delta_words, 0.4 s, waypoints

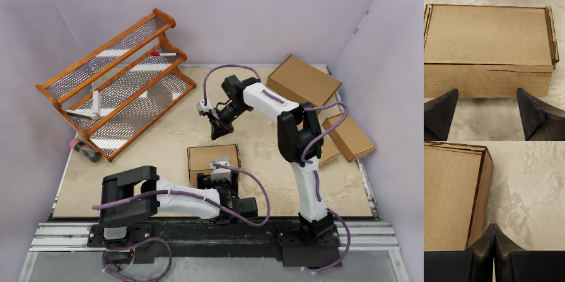R 8 795 457, -70 63 -34, -28 19 94, 0. L 19 804 292, -9 45 89, 99 -1 10, 76. Camera 861, 0 88 48, 100 -1 0

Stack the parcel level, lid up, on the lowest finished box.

R right 5 down 27 near 23 ccw 1 tipright 2 L left 1 down 9 away 9 tipaway 1 tipleft 1 open 1
